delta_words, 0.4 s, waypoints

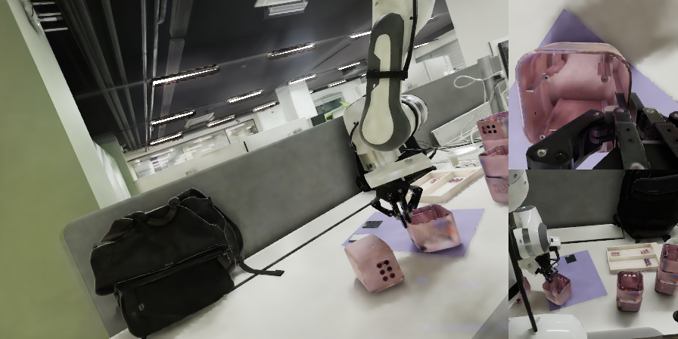R 310 324 657, 6 100 -3, -97 6 24, 4. Camera 399, -3 7 100, 93 36 0

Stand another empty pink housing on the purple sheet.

R right 12 down 1 near 6 tipaway 1 cw 2 tipleft 1 open 32
